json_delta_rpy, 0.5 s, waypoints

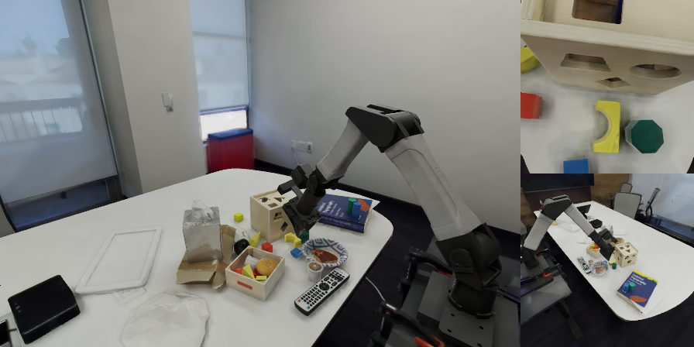R 452 -156 82, 50 -18 -85, -21 -97 9, 43. Camera 42 539 602, 61 -71 -36, -76 -65 -2

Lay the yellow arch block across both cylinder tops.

{"arm": {"position": {"x": 32.3, "y": -8.6, "z": -58.7}, "rotation": {"roll": 1.0, "pitch": 0.6, "yaw": -2.4}, "grip": 0.63}}
